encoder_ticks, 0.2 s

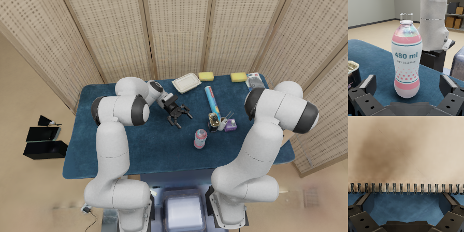R joints -15 24 -26 -137 26 150 -56, 330 -567 13, -7 12 -99, -79 -61 -2, 85. L joints -6 41 -8 -103 -49 86 103, 405 -65 137, -74 -63 -26, -65 76 0, 85. Camera -143 17 1159, 51 -1 -86, -7 -100 -3
1874,2322,1755,485,2346,3750,1407,85,1974,2510,1952,875,1496,3022,3224,85

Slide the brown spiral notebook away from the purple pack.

1896,2304,1727,487,2300,3731,1432,85,1974,2510,1952,875,1496,3022,3224,85
